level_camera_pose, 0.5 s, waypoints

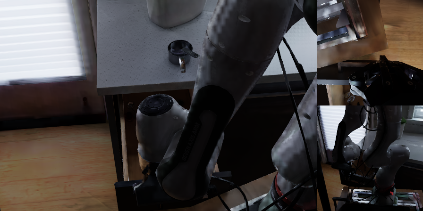R 3 877 473, 2 100 -9, -99 1 -13, 4. Camera 829, 0 73 68, 100 0 0
R501719368502600491401501487004

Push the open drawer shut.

R496728373502599487401500487018
